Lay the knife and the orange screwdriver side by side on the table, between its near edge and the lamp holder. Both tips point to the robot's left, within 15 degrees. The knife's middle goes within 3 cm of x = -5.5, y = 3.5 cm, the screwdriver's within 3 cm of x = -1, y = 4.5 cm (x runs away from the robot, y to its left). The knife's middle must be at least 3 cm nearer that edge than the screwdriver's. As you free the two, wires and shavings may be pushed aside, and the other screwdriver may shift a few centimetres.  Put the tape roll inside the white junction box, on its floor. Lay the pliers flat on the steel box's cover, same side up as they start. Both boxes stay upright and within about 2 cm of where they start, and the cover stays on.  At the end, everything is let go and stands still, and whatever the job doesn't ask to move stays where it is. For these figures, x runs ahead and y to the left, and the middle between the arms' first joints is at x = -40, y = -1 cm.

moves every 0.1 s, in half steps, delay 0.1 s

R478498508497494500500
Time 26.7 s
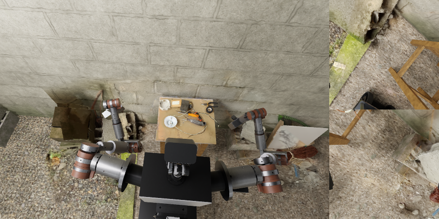C561 R638822398503596527583483553072e667797325 L415820416503596529580480556072e439801344

R450500512494486500500 L504502499
R415498527493478498500 L504502499
R391496536490472498500
R375492545490468501500
R369490548490468501500
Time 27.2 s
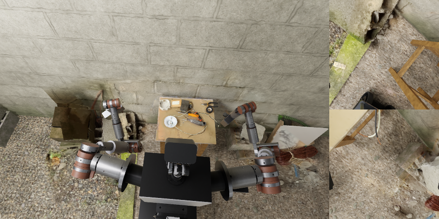C561 R621822405501598522573485566072e656794337 L415820416503596529580480556072e439801344

R367490545489466499500
R367490545490466501500
R367490545490466501500
R368490543490466501500
R368490543491466502500
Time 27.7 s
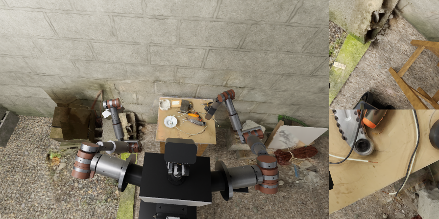C561 R588820418496599511551492586072e632785356 L415820416503596529580480556072e439801344

R367490542491466502500
R380504536491470502500
R394518531493474504500
R438532514494484502500
R475540498497494500500
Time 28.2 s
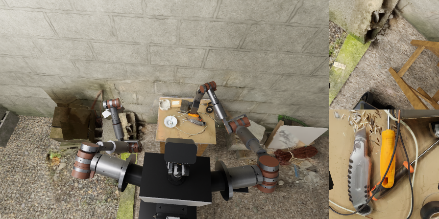C561 R562822429492600504529498596072e610771366 L415820416503596529580480556072e439801344

R492526494
R493508492
R493500495
R492500494
R492500494
R495500494
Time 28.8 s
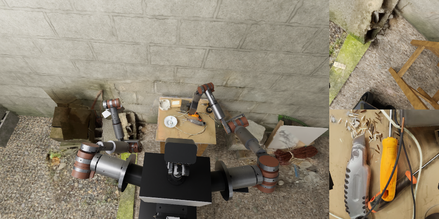C561 R559827430493600503527499596072e608771365 L415820416503596529580480556072e439801344

R496500495
hold
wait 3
R498516489499500498474
R496532477498500494474
R492542470498502491490
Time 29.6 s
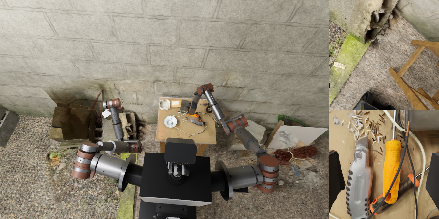C561 R558829428493600503526499596052e607772365 L415820416503596529580480556072e439801344

R491548465498502491500
R494546478
R500542494
R508528509
R516518518
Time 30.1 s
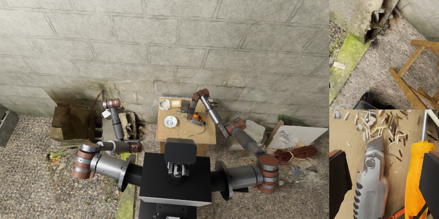C561 R557840423498600501527499596046e606776362 L415820416503596529580480556072e439801344

R521508524
R525504526
R533502519
R542502511
R543502507
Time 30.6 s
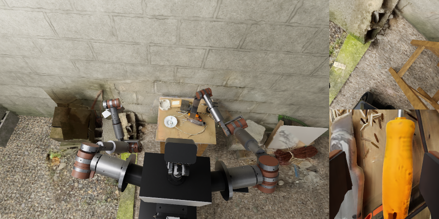C561 R563842428498600501527499596046e607774363 L415820416503596529580480556072e439801344

R538502504
R521502503
R507502502
R500500500
hold
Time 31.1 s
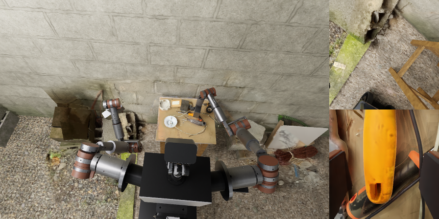C561 R570842430499600501527499596046e612775363 L415820416503596529580480556072e439801344

R482500500501500504486
R463500503502498509486
R461510504502498509493
R469518504502498506500
R482524500
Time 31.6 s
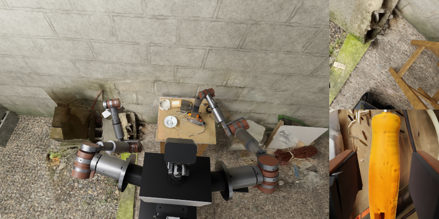C561 R564844430493600503526499596032e610775363 L415820416503596529580480556072e439801344

R493528498
R499516498498500501469
R499504498498500501469
R500500500500500500478
R500500500500500500478
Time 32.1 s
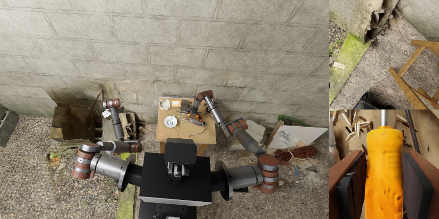C561 R562848430492600503526499597022e608775362 L415820416503596529580480556072e439801344

R500500500500500500478
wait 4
R500490497498500491490
R500480494496500483490
R514478485497500484490
R530482479498500489490
R544492475498500491490
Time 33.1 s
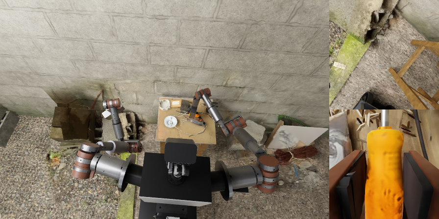C561 R563844429500600501526499597022e605773364 L415820416503596529580480556072e439801344

R550496472
R549494468
R546490465502498499490
R503464452502492509490
R463440439503488519490
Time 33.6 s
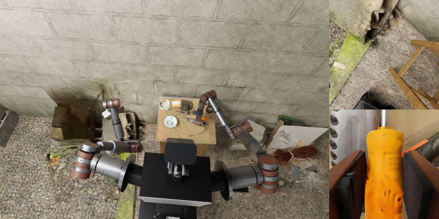C561 R574840419504600500524499597022e617781359 L415820416503596529580480556072e439801344

R426456440504488517490
R402482445503490513490
R385494444501492510490
R380498448501492507490
R382500449501492507490
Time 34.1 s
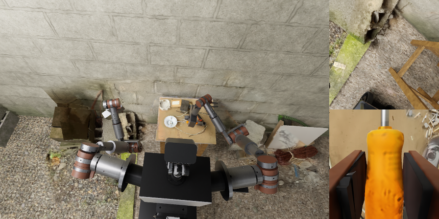C561 R552833404491600502516499599022e611787353 L415820416503596529580480556072e439801344

R382498449501492507490
R384502450501492507490
R386508451501494507490
R423538466500496506490
R458564479
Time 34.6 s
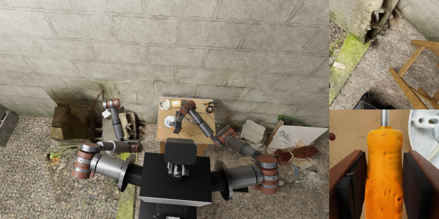C561 R522835392484599503510499600022e594787347 L415820416503596529580480556072e439801344

R485564489e505508493
R495552494e511504501
R504538502
R502528499
R500514500
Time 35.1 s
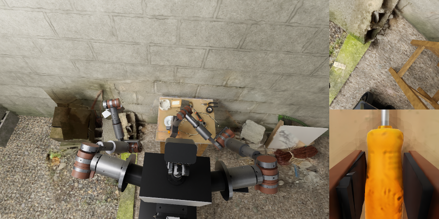C561 R519848391484599502509499600022e593789345 L415820416503596529580480556072e439801344

R500504500
hold
hold
R500500500500500500514
R500500500500500500508
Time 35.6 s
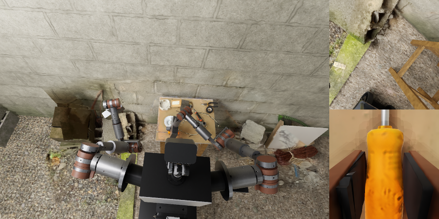C561 R519850390484599502509500600024e593789345 L415820416503596529580480556072e439801344

hold
hold
hold
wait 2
R500476500
R500452500
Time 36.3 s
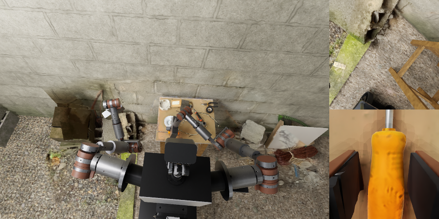C561 R519849390484599502509500600030e594789345 L415820416503596529580480556072e439801344

R512420508
R524398516500504500500
R563422538503514500540
R597452556503520500540
R616474563500522500522e584498530
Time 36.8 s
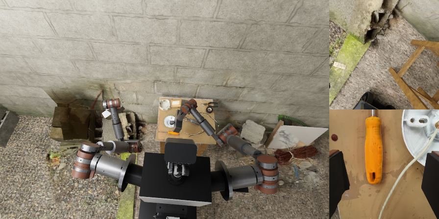C561 R528830395484599503515499599060e599785351 L415820416503596529580480556072e439801344

R617478565500522500500e585496527
R620478565500522500500
R617480565501522502500
R607496558501520502500
R594514550500518500500
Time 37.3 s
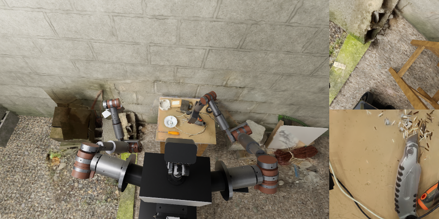C561 R558824412484599507535499594071e618785356 L415820416503596529580480556072e439801344

R555532526500510500500
R519544507
R504528499
R502508499
hold
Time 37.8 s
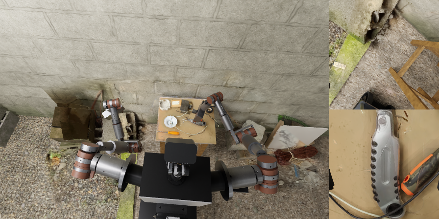C561 R568831416484598507540500592071e625787354 L415820416503596529580480556072e439801344

hold
R500520500500502500481
R498542501500502500481
R500556500499500498493
R498562501
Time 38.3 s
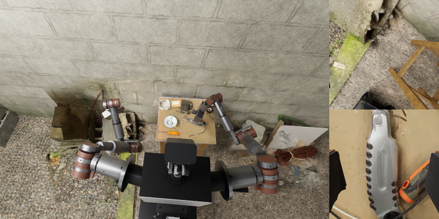C561 R568836417484598508541499591054e625788353 L415820416503596529580480556072e439801344

R499552498
R500542497
R500534500
R500532497
R500518497500500500460
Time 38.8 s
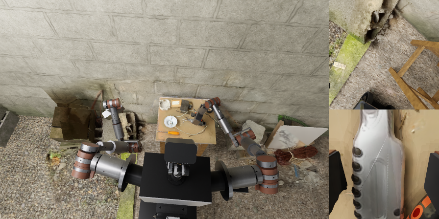C561 R568848417485599508541499591053e624791351 L415820416503596529580480556072e439801344

R502504499500500500460
R500500500500500500460
R500500500500500500460
R500500500500500500460
hold
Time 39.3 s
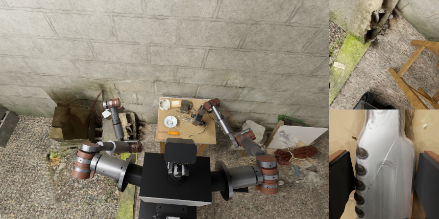C561 R568849417485599508541499591040e624791350 L415820416503596529580480556072e439801344

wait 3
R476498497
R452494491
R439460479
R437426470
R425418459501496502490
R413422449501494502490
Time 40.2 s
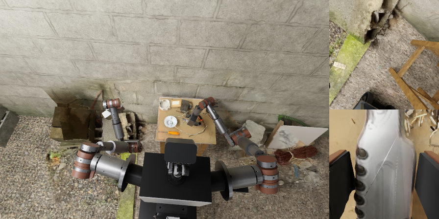C561 R555840411485599507540500591032e615790351 L415820416503596529580480556072e439801344

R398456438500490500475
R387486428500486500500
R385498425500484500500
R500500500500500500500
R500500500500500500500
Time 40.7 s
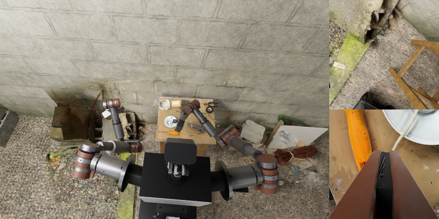C561 R531832397484599506532500595000e600788349 L415820416503596529580480556072e439801344

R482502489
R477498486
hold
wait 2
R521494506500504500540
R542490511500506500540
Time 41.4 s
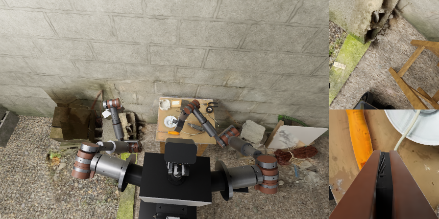C561 R531832396485599506532499595008e601788349 L415820416503596529580480556072e439801344

R572482519500512500540
R595476524500516500532
R610474529500518500520
R616472529500518500505
R605492526500518500500
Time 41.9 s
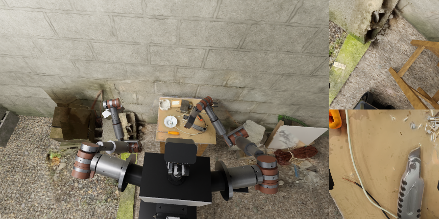C561 R553826402485599508543499590071e614790350 L415820416503596529580480556072e439801344

R591512522502516499500
R552530511500508500500
R517540504
R504526499
R502508499
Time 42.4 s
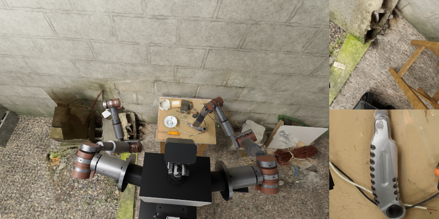C561 R567830405485599509551500586071e626793348 L415820416503596529580480556072e439801344

hold
hold
hold
R500520500500500500481
R500540500500498500481
R502556499500498500493
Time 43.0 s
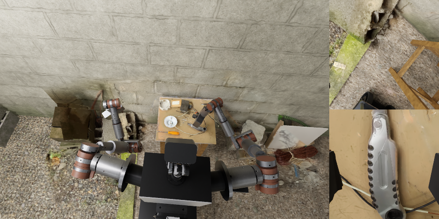C561 R567833406485598509551499586057e626794347 L415820416503596529580480556072e439801344

R500562500
R502554499499498498500
R502542499
R502534499
R500530497
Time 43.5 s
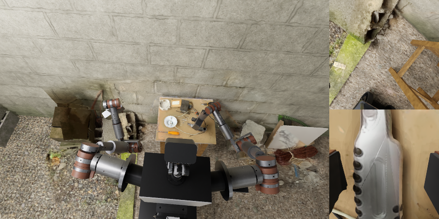C561 R568846406486599509550499587053e627797343 L415820416503596529580480556072e439801344

R500516497500500500460
R499504498500500500460
R500502500500500500460
R501500502500500500460
R500500500500500500460
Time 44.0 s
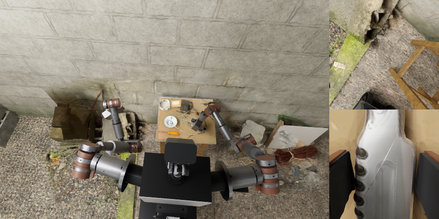C561 R568849406486599509550499587041e627798342 L415820416503596529580480556072e439801344

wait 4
R497476500
R493452498
R470428489500498500490
R450410482500494500490
R413436470501488502490
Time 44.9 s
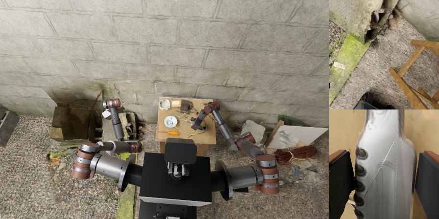C561 R564839403486599508549500587041e623796345 L415820416503596529580480556072e439801344

R387470458501484502490
R376490449500482500490
R376494452501482502490
R374496450501482502490
R376498449500482500490
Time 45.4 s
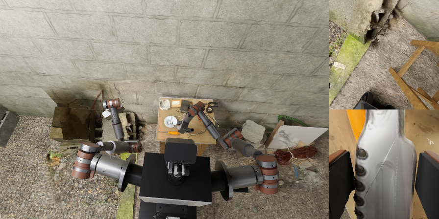C561 R535833392485599506535499594041e604792346 L415820416503596529580480556072e439801344

R377500450500482500490
R379504449500482500490
R415534463500486500490
R449562478500492500490e479494491
R480566489e503500500
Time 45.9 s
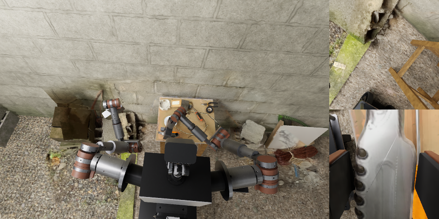C561 R507838381484599505522499598041e585786343 L415820416503596529580480556072e439801344

R496554495
R502540499
R502530499
R500516500
R500506500e507498508
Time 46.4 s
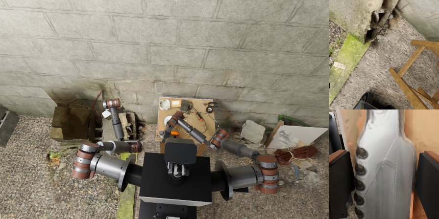C561 R506849381484599504521499598041e586787342 L415820416503596529580480556072e439801344

Re507498508
hold
hold
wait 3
R502500499500500500514
R500498500500500500508
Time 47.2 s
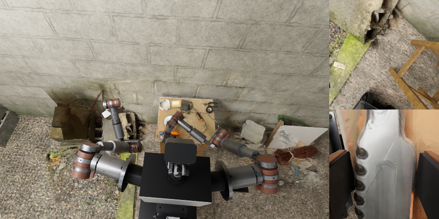C561 R506849380484599504521499598042e586787342 L415820416503596529580480556072e439801344

hold
hold
hold
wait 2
R500478500
R500454500
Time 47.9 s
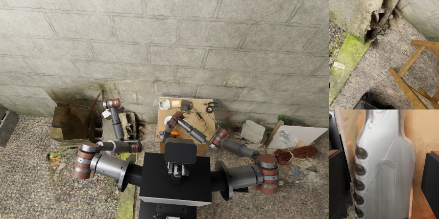C561 R506849380484599504521499598049e586787342 L415820416503596529580480556072e439801344

R505420506
R513398512501500504500
R551424543502498509523e559490544
R588460567502498511523e596502546
R608484578502500511506
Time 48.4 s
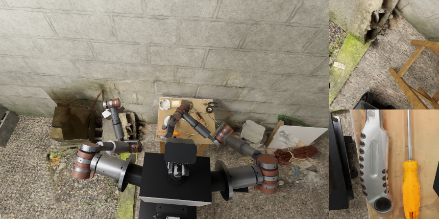C561 R513830386479598504520500598068e594784350 L415820416503596529580480556072e439801344

R607494577502498514500
R610500577502498514500
R610498577501500513500
R610498577502500511500
R610498577503498513500
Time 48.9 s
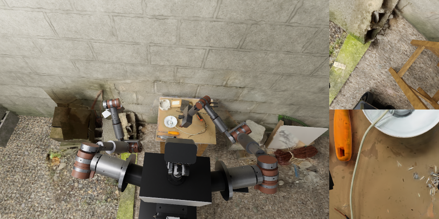C561 R540827406467594505517501599072e620786355 L415820416503596529580480556072e439801344

R610498577502498514500
R610498577501500513500
R608496575501500513500
R608494575502498514500
R607494577502500514500
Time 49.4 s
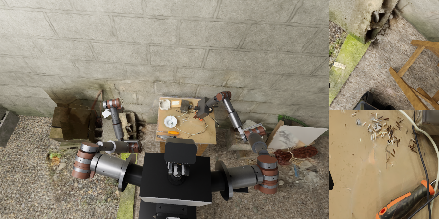C561 R569827425455589505514501599071e638782357 L415820416503596529580480556072e439801344

R607496577503500513500e529470518
R605494575503500513500
R604492574502500514500
R604492577502498514500
R602490578502500514500
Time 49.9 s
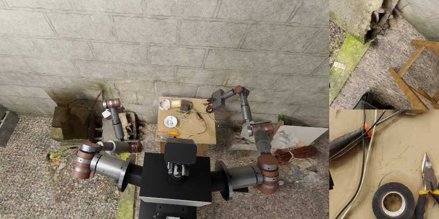C561 R597827445444583506511500599071e645771363 L415820416503596529580480556072e439801344

R589500566505504512500
R542498533504504507500
R498490507
R495496504
hold
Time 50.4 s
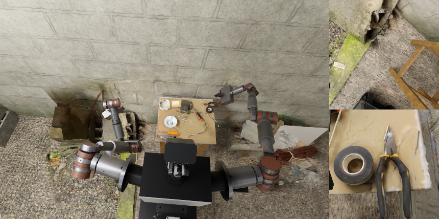C561 R611826455439578509513498599071e642748375 L415820416503596529580480556072e439801344

hold
hold
hold
hold
hold
